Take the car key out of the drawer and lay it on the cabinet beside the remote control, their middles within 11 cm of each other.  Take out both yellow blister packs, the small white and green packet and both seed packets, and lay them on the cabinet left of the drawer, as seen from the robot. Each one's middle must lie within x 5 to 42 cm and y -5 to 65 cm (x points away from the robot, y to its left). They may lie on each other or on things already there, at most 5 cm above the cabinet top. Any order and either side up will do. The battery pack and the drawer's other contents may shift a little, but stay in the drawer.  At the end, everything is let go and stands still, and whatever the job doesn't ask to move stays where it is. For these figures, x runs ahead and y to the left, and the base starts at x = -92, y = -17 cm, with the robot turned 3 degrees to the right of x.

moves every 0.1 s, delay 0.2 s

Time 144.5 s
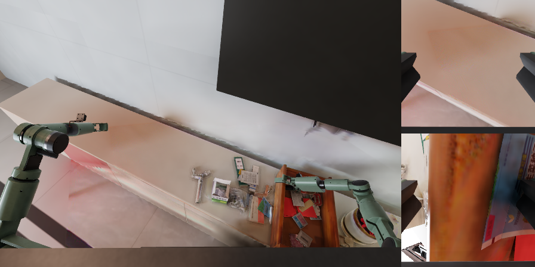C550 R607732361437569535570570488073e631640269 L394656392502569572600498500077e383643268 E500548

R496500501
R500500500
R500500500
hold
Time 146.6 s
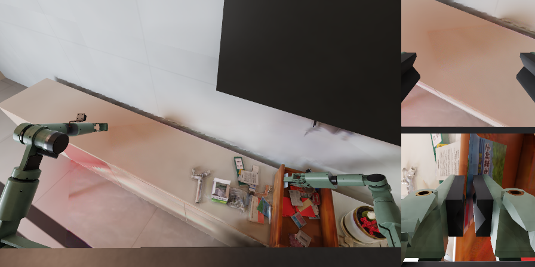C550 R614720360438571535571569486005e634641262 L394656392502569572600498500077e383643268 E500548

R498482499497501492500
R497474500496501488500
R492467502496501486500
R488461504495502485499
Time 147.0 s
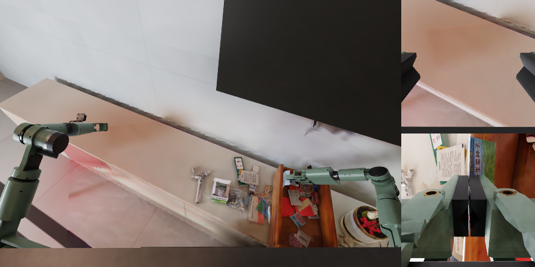C550 R614712360445577534576562482001e633641260 L394656392502569572600498500077e383643268 E500548

R481457507496501486499
R476454509497501488500
R485473506499500494500
R496492503
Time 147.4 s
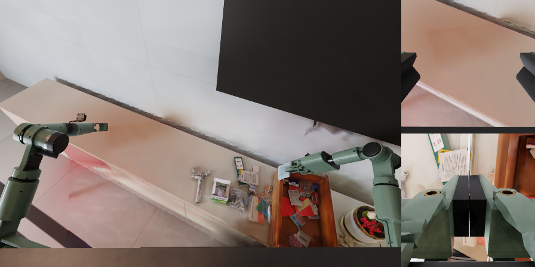C550 R607695362463588529586544476001e631642263 L394656392502569572600498500077e383643268 E500548

hold
hold
hold
R498503503e498500502
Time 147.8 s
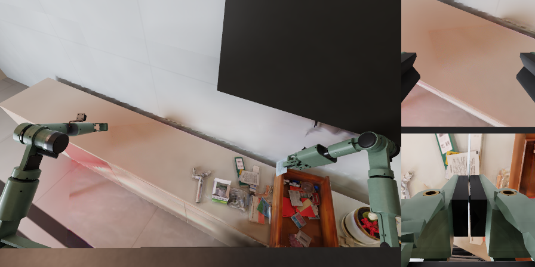C550 R604691363465589529588542476001e629641267 L394656392502569572600498500077e383643268 E500548

R491510511500502501499e492501506
R482519521499504502499e485501512
R471527529499504503499e479501519
R462533534500503504499e473500522
R454538535499503503499e468498525
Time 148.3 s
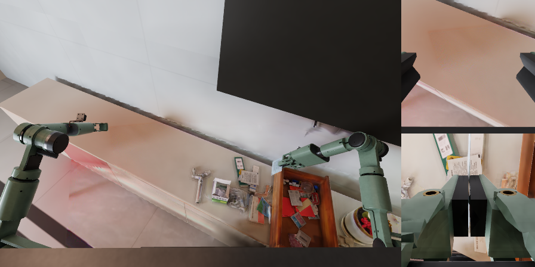C550 R600697369465589529586543472001e625642270 L394656392502569572600498499077e383643268 E500548

R446540534499502502499e465496528
R440540530e464494527
R436540523500499499499e464492526
R436536517500498498499e465490525
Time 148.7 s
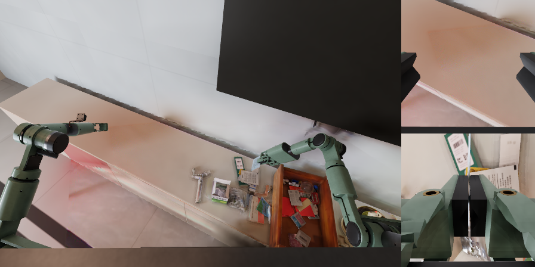C550 R580714383463588530583546468001e612640281 L394656392502569572600498500077e383643268 E500548

R439530512501497498499e467489523
R446525507501496497499e470489520
R454520503501496497499e475489517
R465513502501496498499e481491512
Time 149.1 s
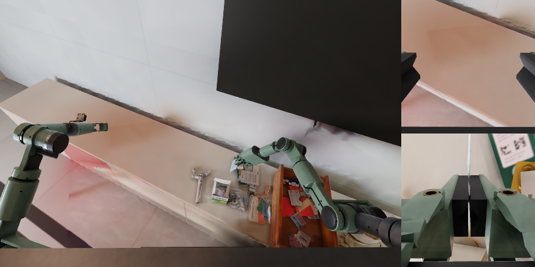C550 R555729389465589529586543472001e598637290 L394656392502569572600498500077e383643268 E500548

R480507500e489495507
R492501501e496498502
hold
hold
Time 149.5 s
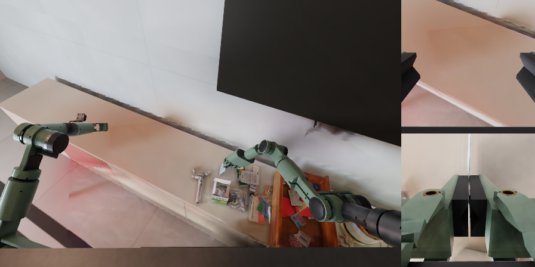C550 R542734389465590527588541476001e591634295 L394656392502569572600498500077e383643268 E500548

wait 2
R501506500
R501512499
R502512499
R504511499
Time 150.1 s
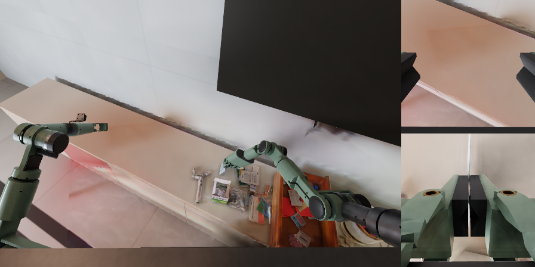C550 R542736389466590528588541476001e591633296 L394656392502569572600498500077e383643268 E500548

R506512498
R506513497
R505510498
R506509498
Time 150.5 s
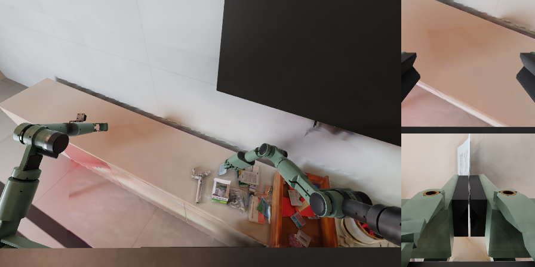C550 R544741389466590528588541476001e592632297 L394656392502569572600498500077e383643268 E500548

R508510497
R507509498
R507508498500500500514
R507507498500500500511
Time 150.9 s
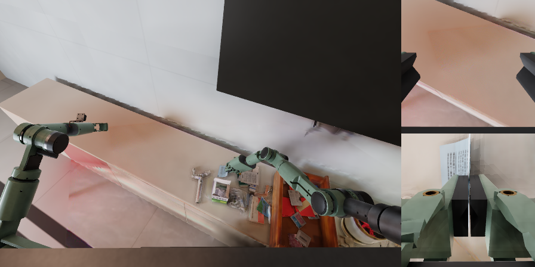C550 R546745388466590528588541476001e593632298 L394656392502569572600498500077e383643268 E500548

R506503498500500500527
R505499499500500500519
R507488498500500500523
R511480496500500500513
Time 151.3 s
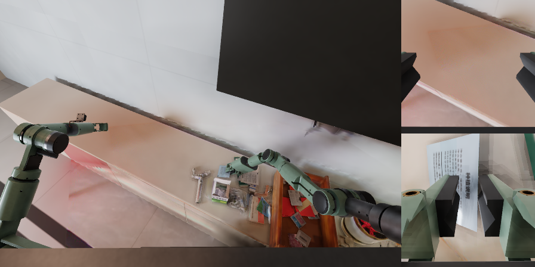C550 R549747387466590528588541476021e595633297 L394656392502569572600498500077e383643268 E500548

R515467493500500500523
R517456491500500500518
R518450493500500499527
R518450492500500499518
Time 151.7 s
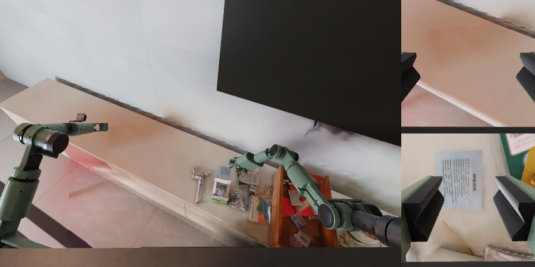C550 R554734387465589529587542476047e597637290 L394656392502569572600498500077e383643268 E500548

R510471496501499500512
R503494498
R501501499
hold
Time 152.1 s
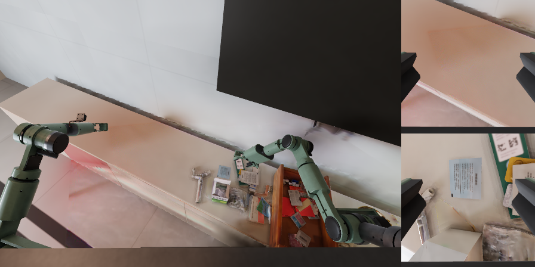C550 R559719385466589529588542476068e601640284 L394656392502569572600498500077e383643268 E500548

hold
hold
hold
hold
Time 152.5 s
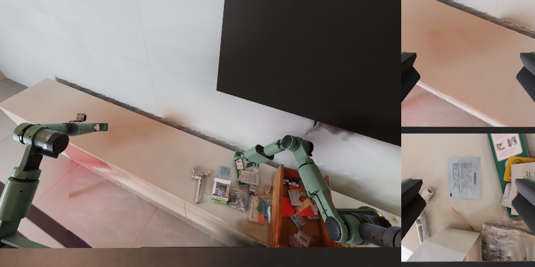C550 R560719385466589529588542476068e601640283 L394656392502569572600498500077e383643268 E500548

hold
hold
hold
hold
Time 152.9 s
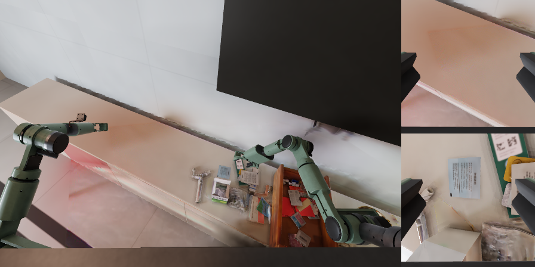C550 R560719385466589529588542476068e601640283 L394656392502569572600498500077e383643268 E500548

hold
hold
hold
hold
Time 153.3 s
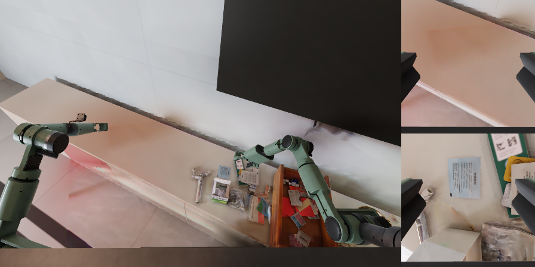C550 R560719385466589529588542476068e601640283 L394656392502569572600498500077e383643268 E500548

done
